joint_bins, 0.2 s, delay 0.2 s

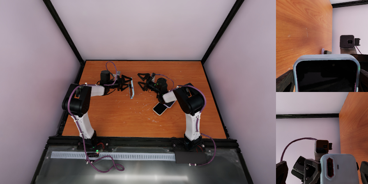R joints 29 118 52 66 -28 90, 424 11 144, 56 83 -2, -2 -1 -100, 89. L joints -10 110 54 26 56 -60, 413 86 115, 34 -90 -28, 1 -29 96, 75. Camera -118 0 851, 52 2 -85, 2 -100 -2

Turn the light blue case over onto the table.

130 128 128 127 128 128 255 124 136 121 161 116 101 97
